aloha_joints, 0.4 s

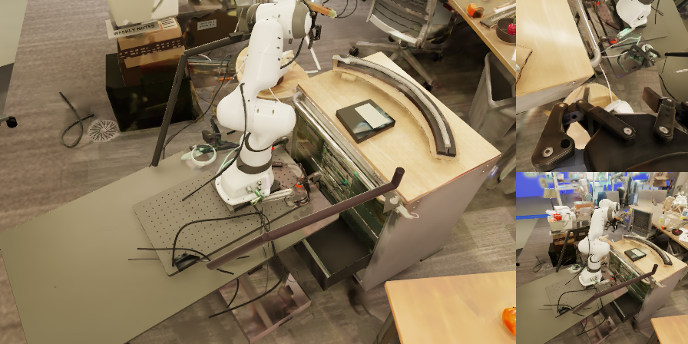R joints 49 43 -14 -64 8 65 -37, -365 415 127, 42 -50 -76, -36 -86 37, 87. Camera 895 -504 1239, -54 31 -78, 50 87 0
[0.858, 0.752, -0.236, -1.117, 0.133, 1.127, -0.653, 1.00]

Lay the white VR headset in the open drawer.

[0.930, 0.841, -0.200, -0.969, 0.121, 1.090, -0.622, 1.00]
